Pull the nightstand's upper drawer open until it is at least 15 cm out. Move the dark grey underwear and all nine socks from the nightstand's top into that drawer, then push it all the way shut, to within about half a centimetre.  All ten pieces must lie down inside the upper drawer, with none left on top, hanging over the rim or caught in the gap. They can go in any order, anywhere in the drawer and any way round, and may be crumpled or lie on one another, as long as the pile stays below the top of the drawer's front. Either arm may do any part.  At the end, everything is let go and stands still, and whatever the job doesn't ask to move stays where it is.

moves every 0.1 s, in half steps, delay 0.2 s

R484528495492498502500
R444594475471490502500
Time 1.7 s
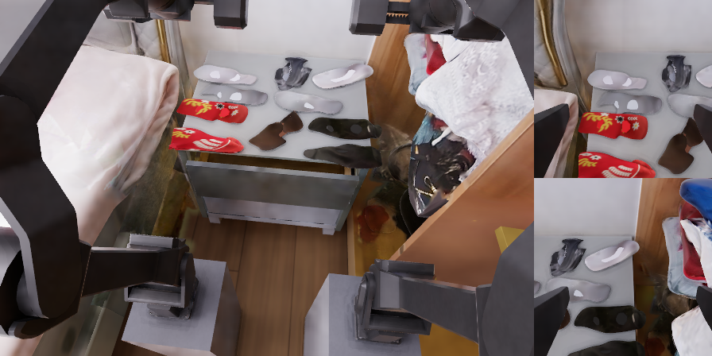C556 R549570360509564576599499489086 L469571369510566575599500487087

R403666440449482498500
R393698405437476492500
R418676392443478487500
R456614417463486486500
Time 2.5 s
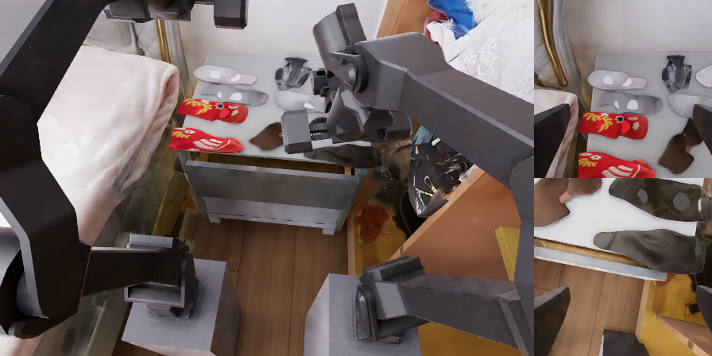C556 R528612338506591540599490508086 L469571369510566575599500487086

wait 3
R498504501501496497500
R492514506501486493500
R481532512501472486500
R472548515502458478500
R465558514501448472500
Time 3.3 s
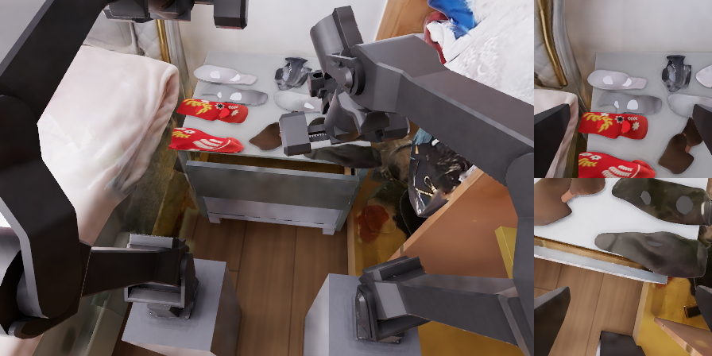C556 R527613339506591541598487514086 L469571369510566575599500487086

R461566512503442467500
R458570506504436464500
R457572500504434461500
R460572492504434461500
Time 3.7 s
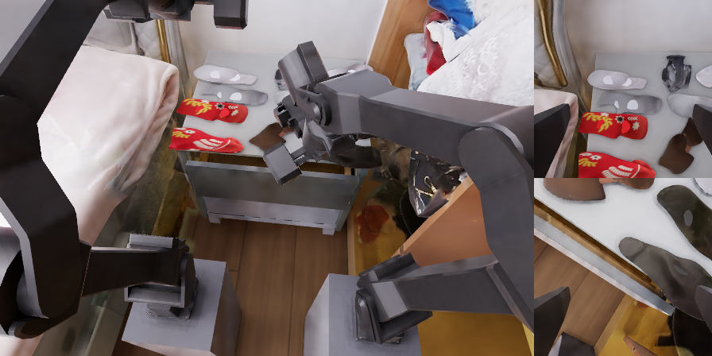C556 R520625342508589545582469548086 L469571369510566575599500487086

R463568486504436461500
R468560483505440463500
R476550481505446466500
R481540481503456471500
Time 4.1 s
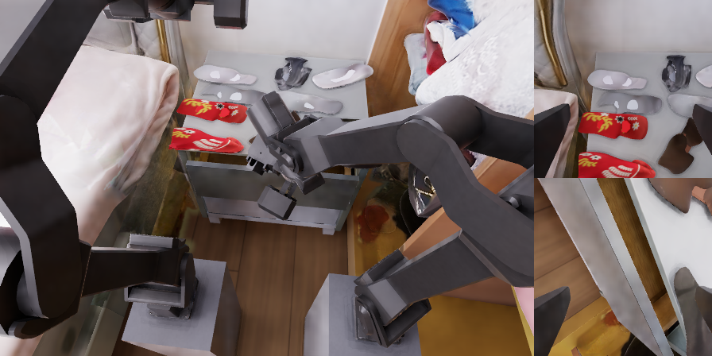C556 R512639340508585552543450576086 L469571369510566575599500487086

R489530483502468478500
R492516489502480487500
R497508495502492495500
R499502498
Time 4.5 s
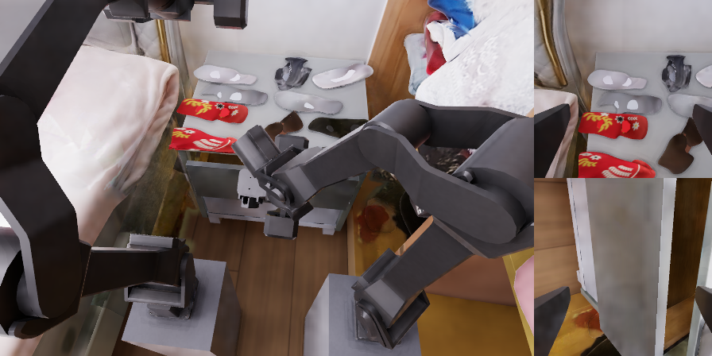C556 R508646337508583556512444582086 L469571369510566575599500487086

hold
hold
hold
R503512505
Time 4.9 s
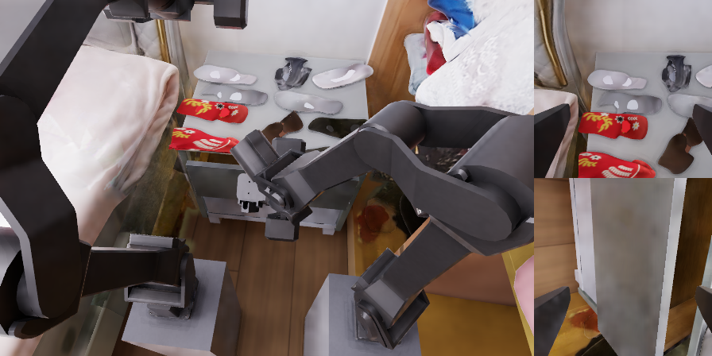C556 R508647337508582556507443582086 L469571369510566575599500487086

R501520511
R502524512
R502524512
R501524515
R502526517
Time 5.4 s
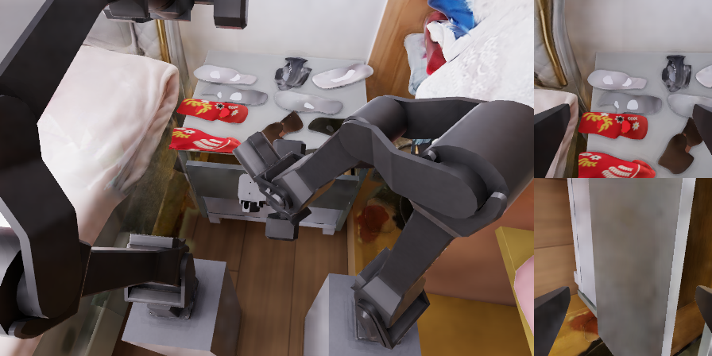C556 R508650339508582557508443582086 L469571369510566575599500487086

R502524517
R498510501494500501486
R495502482488500502486
R495496473485500501481
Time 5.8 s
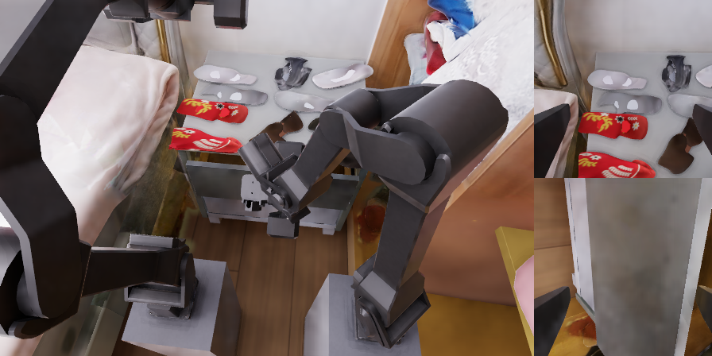C556 R509655342508582556508443582081 L469571369510566575599500487086

R495502464481498503489
R497500465480500501492
R496504471483498502506
R498502474485498501489
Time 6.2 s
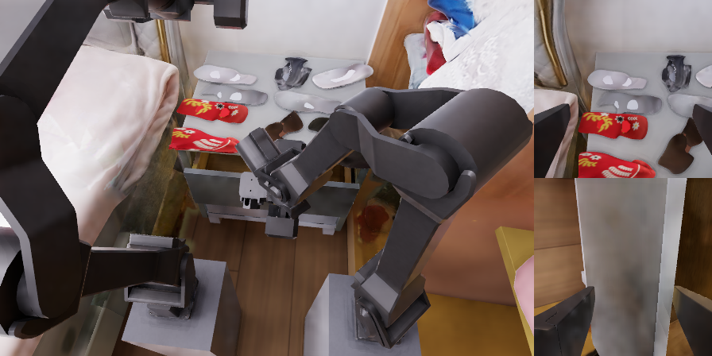C556 R508653338508586550510450586057 L469571369510566575599500487086

R498504467482498500494
R494498467483500502500
R497502472486500503500
R497500477486500503491
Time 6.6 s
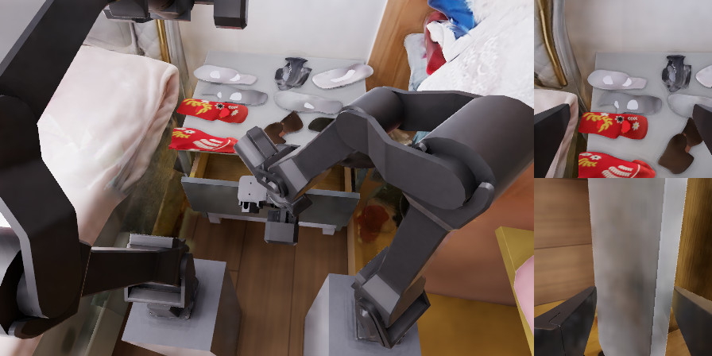C556 R508653333506591540510459591051 L469571369510566575599500487086

R498500470483500502493
R496498466480500501500
R498500474487498500500
R499498476487498500493
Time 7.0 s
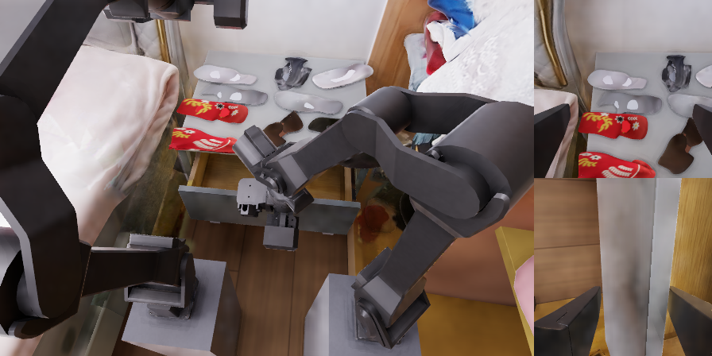C556 R507653328505595531511469594045 L469571369510566575599500487086

R498500470483500502494
R495498469481500503500
R497500477488500502500
R499500476487500500494
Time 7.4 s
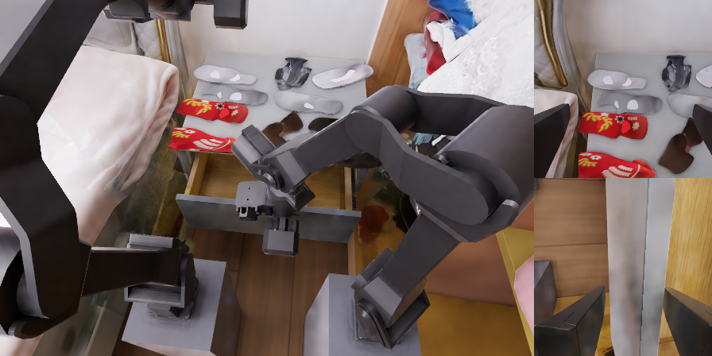C556 R507652324504597523510477597038 L469571369510566575599500487086

R498498470483500502494
R496496466481500503500
R498500474486498503500
R498500479496498500493
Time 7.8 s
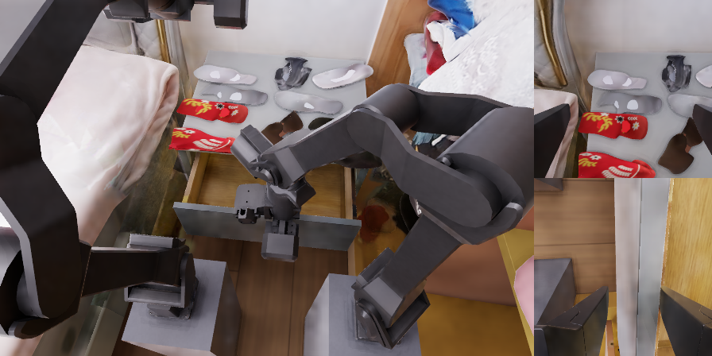C556 R506652318502599512511488599034 L469571369510566575599500487086

R497500472497500499493
R497502465
R496502466
R498502467
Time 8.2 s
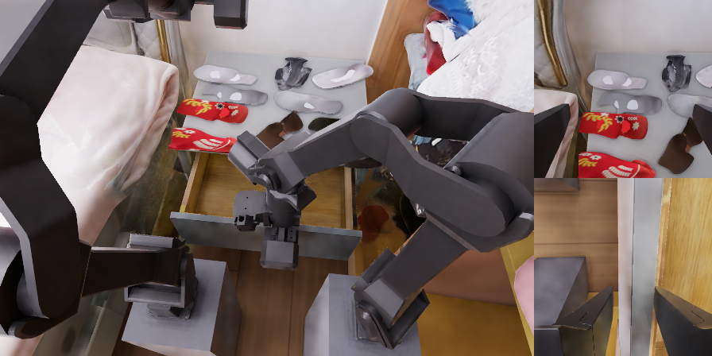C556 R505652314502600508510492599026 L469571369510566575599500487086

R497500468
R496500471
R500496487500500500505
R501492502500498500505
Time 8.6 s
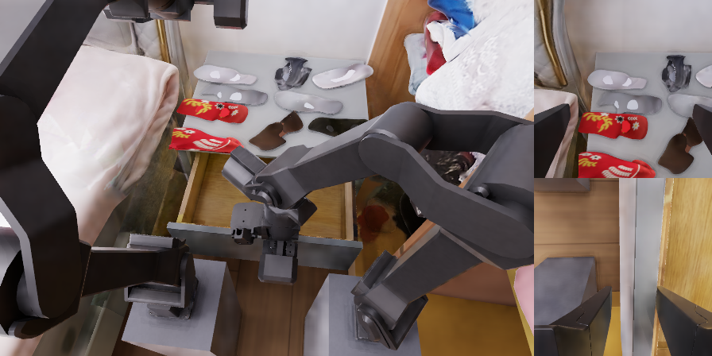C556 R504652307502600508511492599029 L469571369510566575599500487086

R501480506
R498472505
R499470503
R499470503
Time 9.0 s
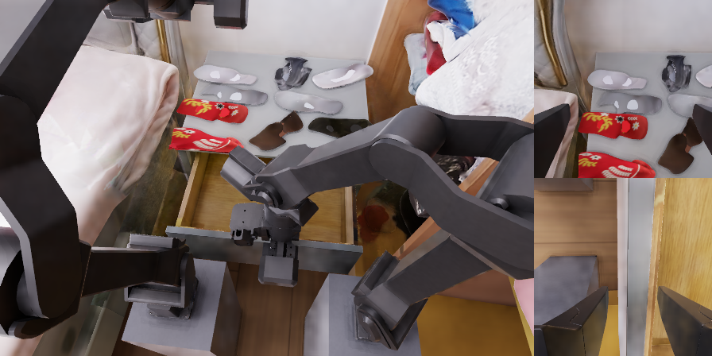C556 R504649306502600507510493599033 L469571369510566575599500487086

R499470503
R498470505
R500476504
R498486501
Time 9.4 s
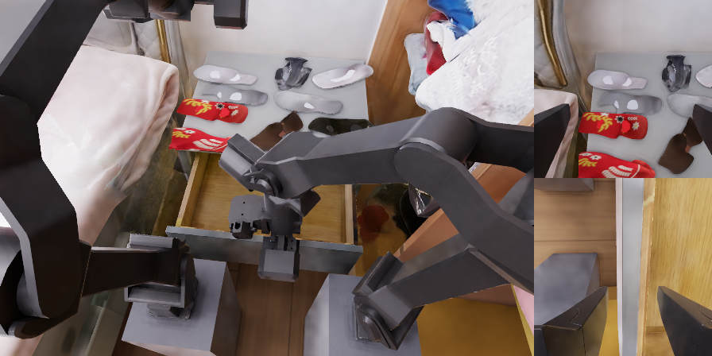C556 R505643307503600507511493599033 L469571369510566575599500487086

R498496501
hold
hold
hold
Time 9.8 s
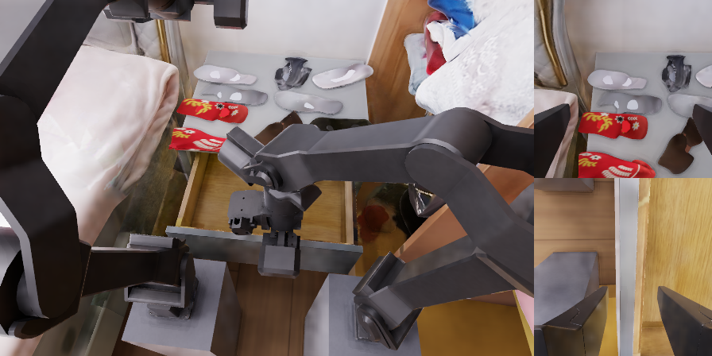C556 R505641307502600507510493599033 L469571369510566575599500487086

hold
R499498503501504502500
R499496514502516504500
R498494530505530504500
R499490546507546505500
R503486557508558507500
R509484568510568511500
R513482577511576512500
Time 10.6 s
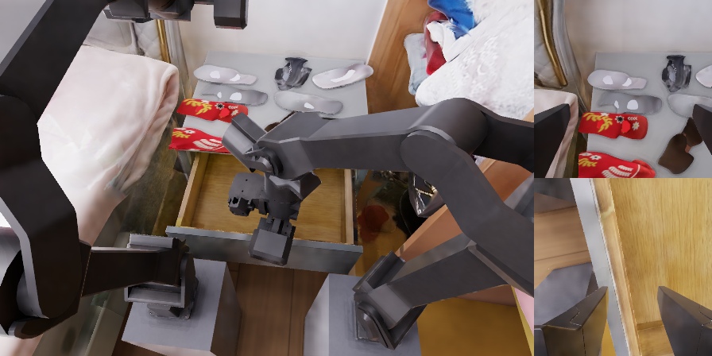C556 R504639314501600510533490594033 L469571369510566575599500487086

R519480583512580514500
R526480584512582514500
R532480582512580514500
R537480578512576514500
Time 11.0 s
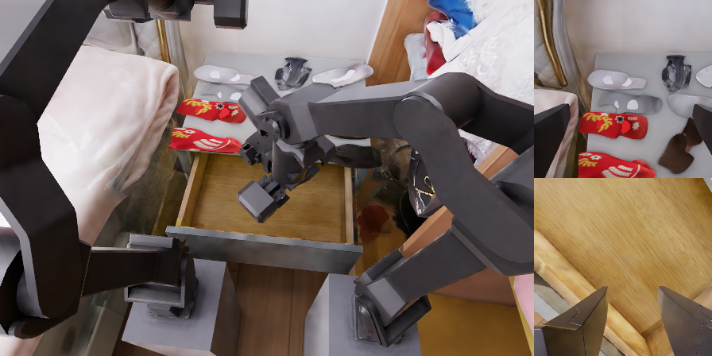C556 R507636329500598518577489563033 L469571369510566575599500487086

R538482572512572514500
R538484564512564514500
R536486551510554511500
R529490537506540508500
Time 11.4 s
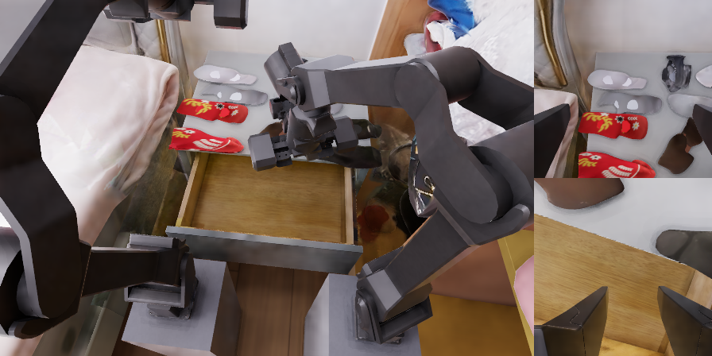C556 R514632344502597525599494516033 L469571369510566575599500487086

R516494521503522505500
R507498510501510502500
hold
hold
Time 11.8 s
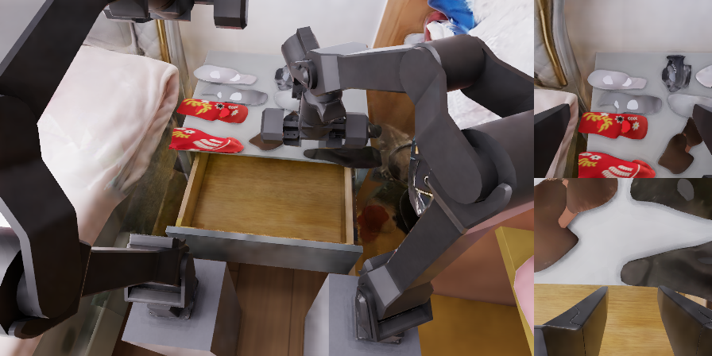C556 R519630351504596529600499492033 L469571369510566575599500487086

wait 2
R501510502
R499518507
R501524506
R500522504
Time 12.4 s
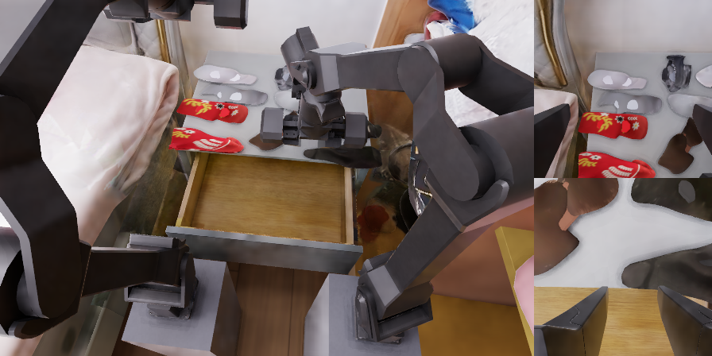C556 R519631351504596529600499492033 L469571369510566575599500487086

R500518504
R500516504
R500514504
R502514504
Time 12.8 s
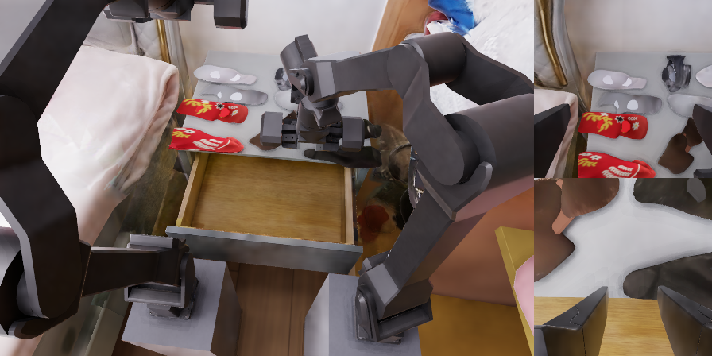C556 R519635353504596529600499491033 L469571369510566575599500487086

R501514502
R503514501
R500510500
R500506500500498500466
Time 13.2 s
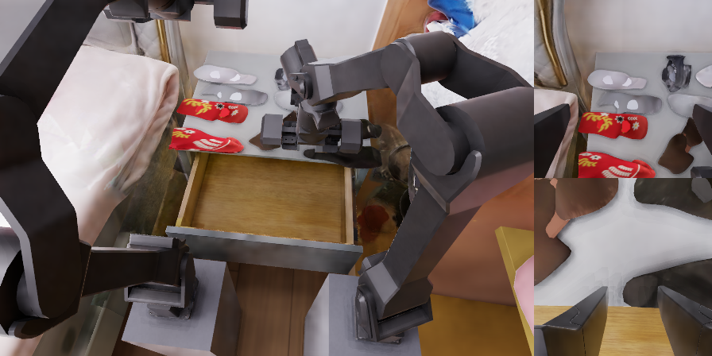C556 R519638353504596529600499491033 L469571369510566575599500487086

R502502499500498500466
R501502497500500500481
R501502497500500500492
R501502497498500501493
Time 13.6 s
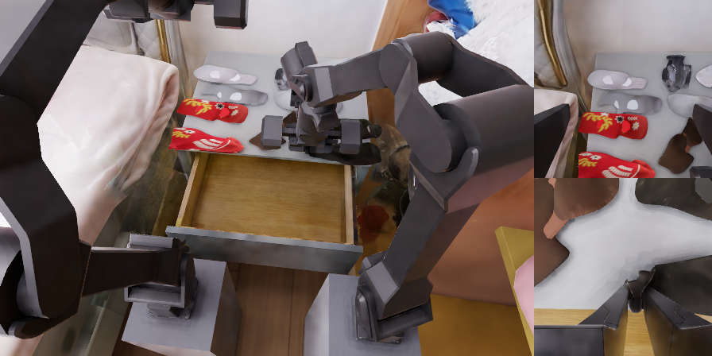C556 R519639354504595529600499492008 L469571369510566575599500487086

R500500500500500500493
R500488500
R500478500
R501470502
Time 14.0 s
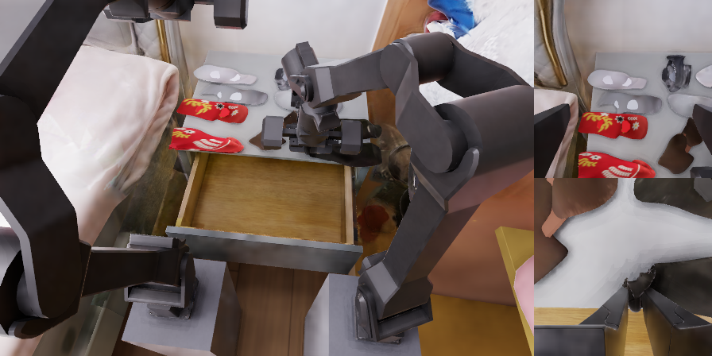C556 R519638353504596529600499492007 L469571369510566575599500487086

R500482500
R500494500
hold
hold
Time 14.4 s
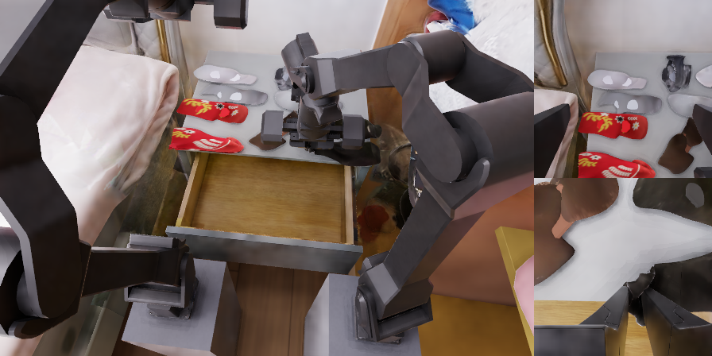C556 R519635353504596529600499492007 L469571369510566575599500487086

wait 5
R498492496500496500493
R492474484496482497493
R484450465494464494493
R480430449495448491493
R481422433495440491493
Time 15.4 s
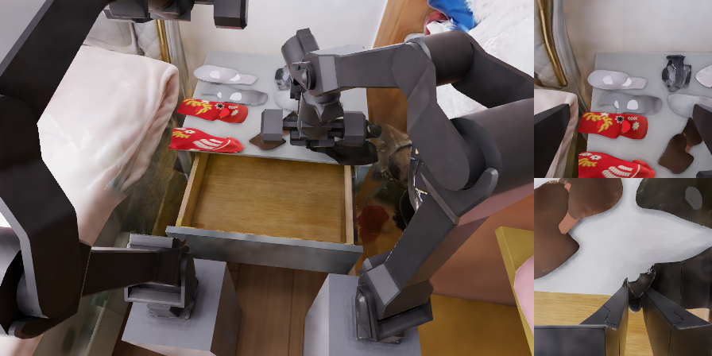C556 R518631351503596529600497499007 L469571369510566575599500487086

R484418423494436492493
R488424418494436492493
R493434422496442493493
R498450436497454495493
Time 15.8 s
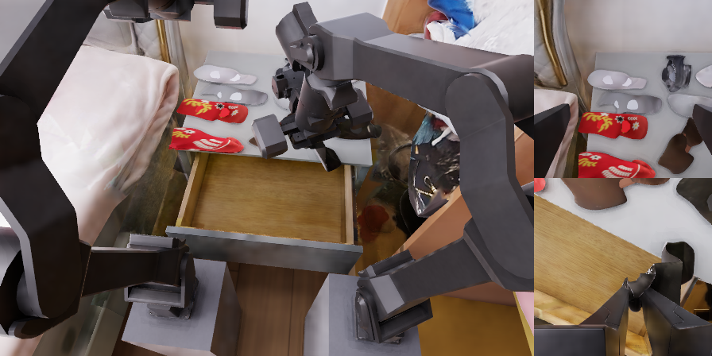C556 R515617340498597525594493535007 L469571369510566575599500487086

R500468457498472496493
R501488481499488498493
R500498496
hold
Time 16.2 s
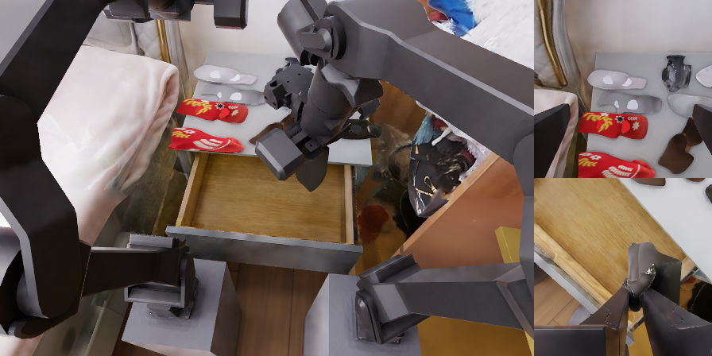C556 R514606328493597522577491563007 L469571369510566575599500487086

hold
hold
hold
hold
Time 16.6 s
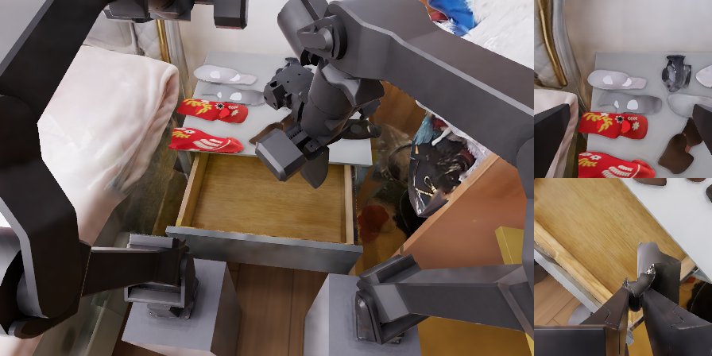C556 R514606327493597522577491564007 L469571369510566575599500487086

hold
hold
hold
hold
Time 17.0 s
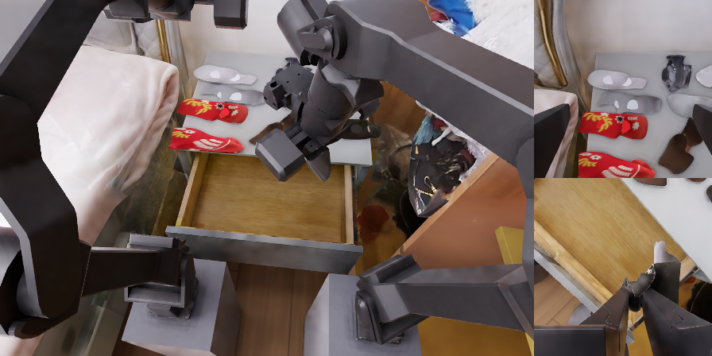C556 R514606327493597522577491564007 L469571369510566575599500487086

hold
hold
R498510505
R495538521495500498493
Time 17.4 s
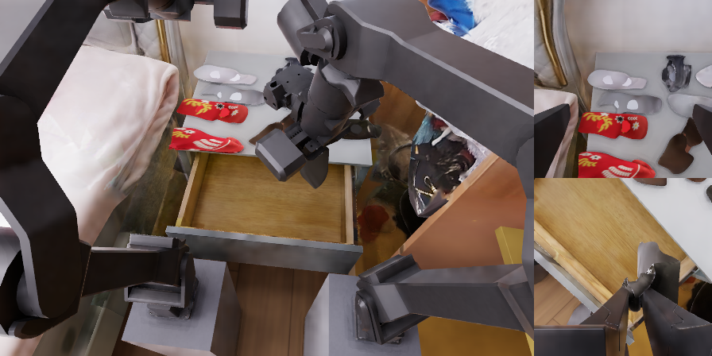C556 R514606327493597522577491564007 L469571369510566575599500487086

R492574536488496495493
R494608544485494492493
R497632542484492491493
R504646529482492491493
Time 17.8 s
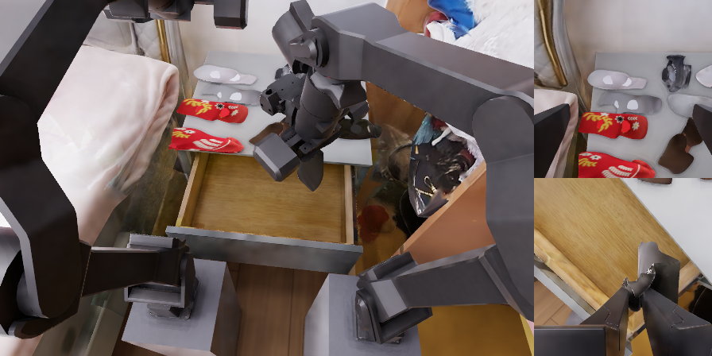C556 R513613331495598518576492565007 L469571369510566575599500487086

R510644515481492494493
R514628501484494495493
R514602493486494496493
R511564490489496497493
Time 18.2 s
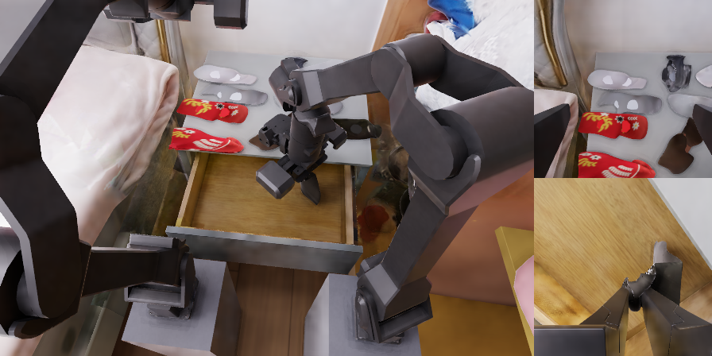C556 R514641337499600506572496569007 L469571369510566575599500487086

R504526495
R502506499
hold
hold
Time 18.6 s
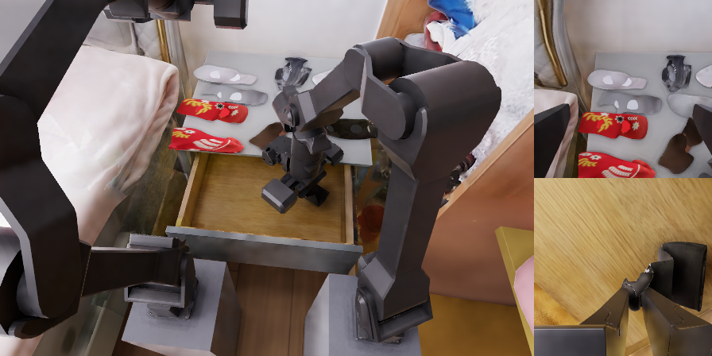C556 R516655336501600499570500572007 L469571369510566575599500487086

hold
hold
hold
R499500498500500500527
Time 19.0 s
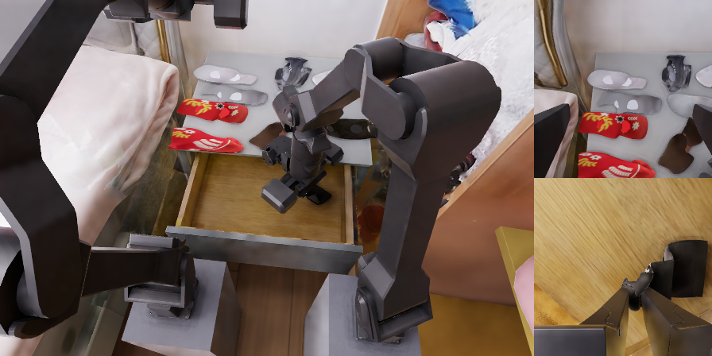C556 R516655336501600499570500572007 L469571369510566575599500487086

R500500500500500500527
R500500500500500500523
hold
hold
hold
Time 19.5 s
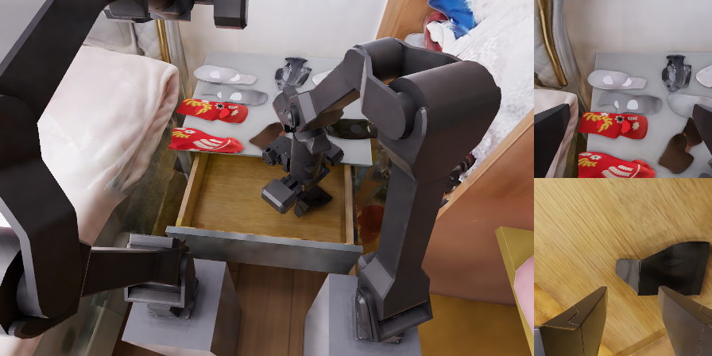C556 R516655336502600498570500572034 L469571369510566575599500487086

hold
R500488500
R500478500
R499470503
R499470503
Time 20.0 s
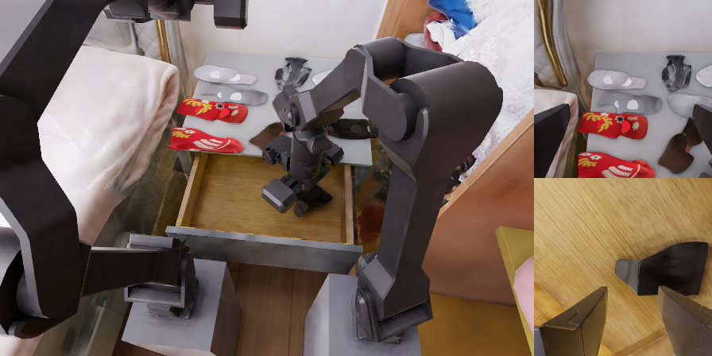C556 R516654336501600499570500572034 L469571369510566575599500487086

R498468501
R500470500
R500470500
R500470500
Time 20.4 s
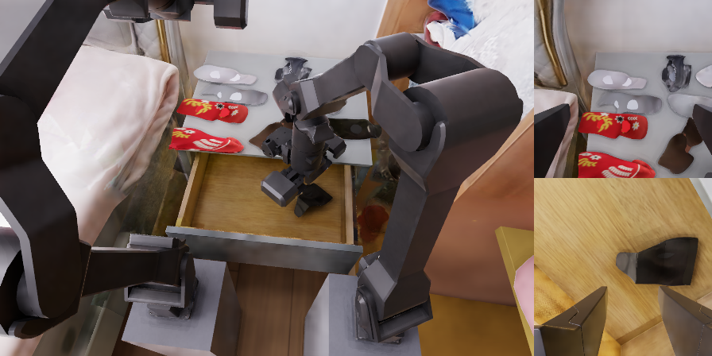C556 R516648336502600498570500572034 L469571369510566575599500487086

R498470501
R498470501
R500470500
R501470502
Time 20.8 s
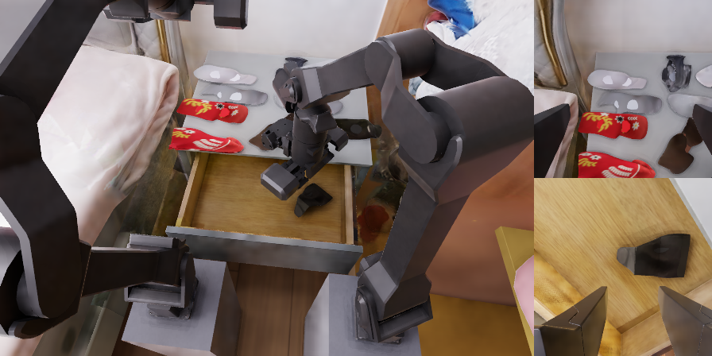C556 R516642336502600498570500572034 L469571369510566575599500487086

R501482502
R500494500
hold
hold
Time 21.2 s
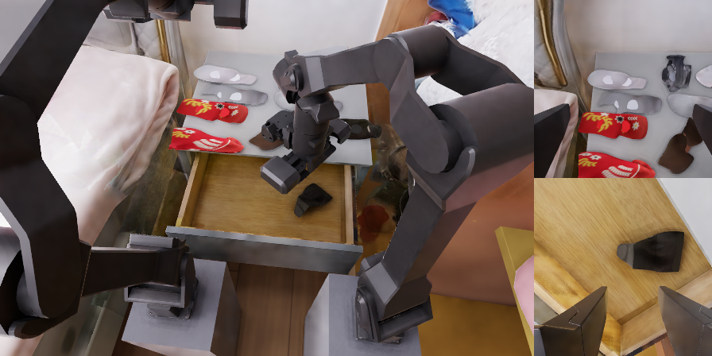C556 R516638336502600498570500572034 L469571369510566575599500487086

hold
R498496513504500503500
R493492542506502508500
R491486582510502515500
R493480615515500519500
R498476632520498521500
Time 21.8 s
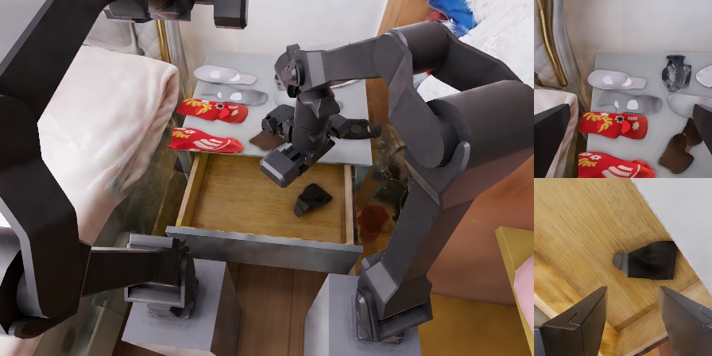C556 R516637339499600500570500571034 L469571369510566575599500487086

R507474637522498520500
R516476625521498518500
R518482599516498514500
R514490561511500508500
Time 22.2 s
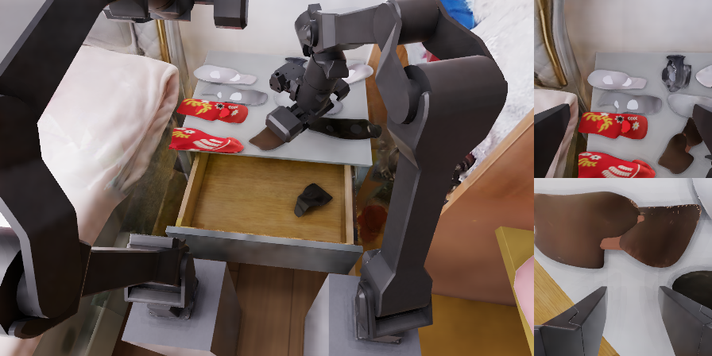C556 R516633367484598514570501571034 L469571369510566575599500487086

R504496525
R500500504
hold
hold
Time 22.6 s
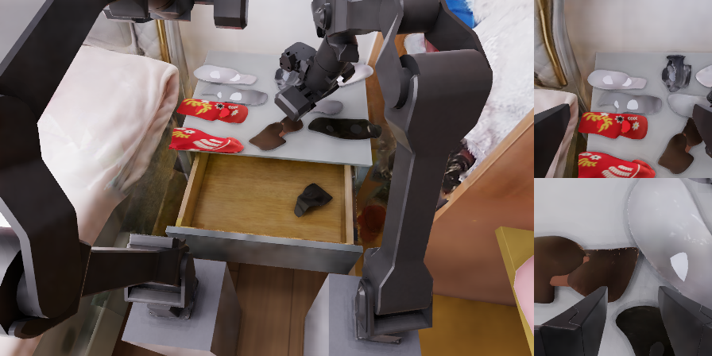C556 R518631378479596520570500572034 L469571369510566575599500487086

hold
R497510504
R497518506
R496524505
R496522502
R495520503
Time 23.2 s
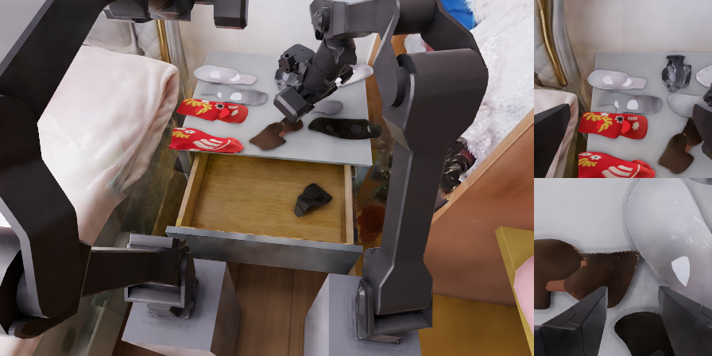C556 R518633378479596520569500572034 L469571369510566575599500487086

R495516503
R497514504
R498514501
R498514501
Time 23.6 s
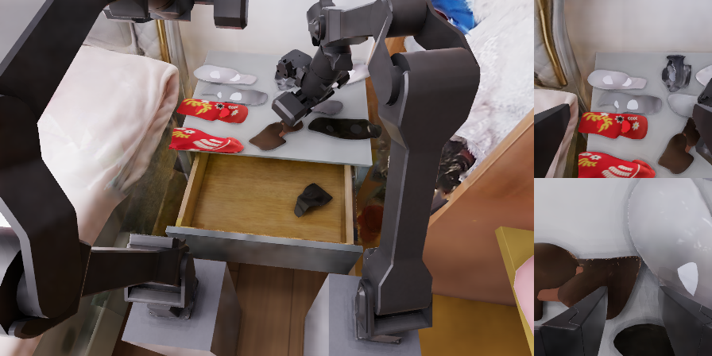C556 R517637379479596520569500572034 L469571369510566575599500487086

R498512501
R498510501
R497506499500500500465
R500504500500500500465
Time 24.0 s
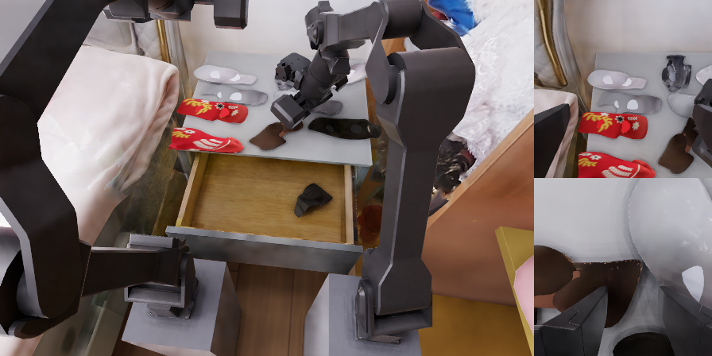C556 R516639380479596520569500572034 L469571369510566575599500487086

R502504499499500498482
R501504497497500499492
R501504497497500499492
R502502499500500500492
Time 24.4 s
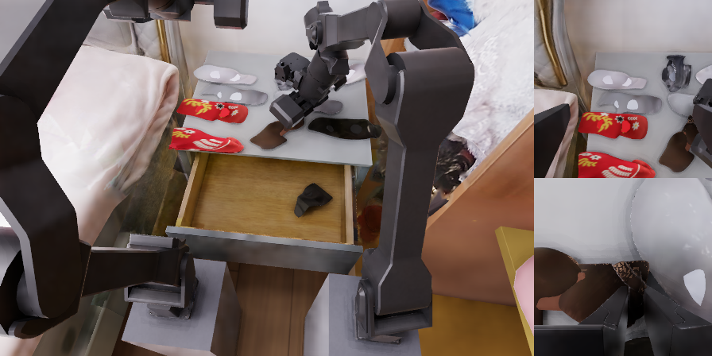C556 R516639380478595521569500572008 L469571369510566575599500487086

R502490499
R501480497
R500472500
R499480503
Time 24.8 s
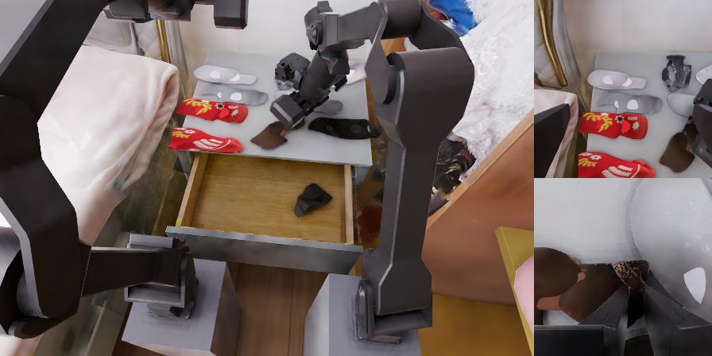C556 R516638380479596520570500572008 L469571369510566575599500487086

R498490501
hold
hold
hold
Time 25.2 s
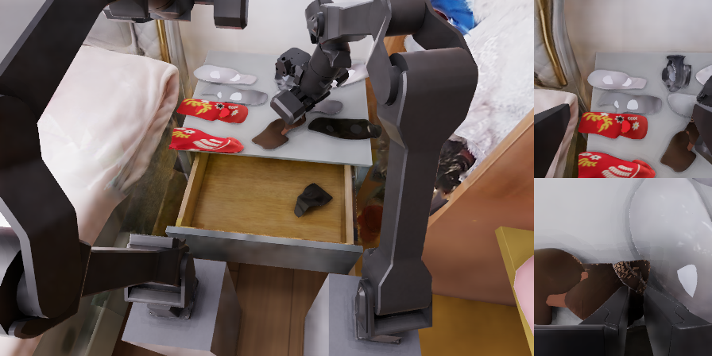C556 R516635380479596520570500572007 L469571369510566575599500487086

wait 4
R498496496499502498493
R500484482497508499493
R497468461496518500493
R499454442494526501493
R498448424494532501493
R502446410492538502493
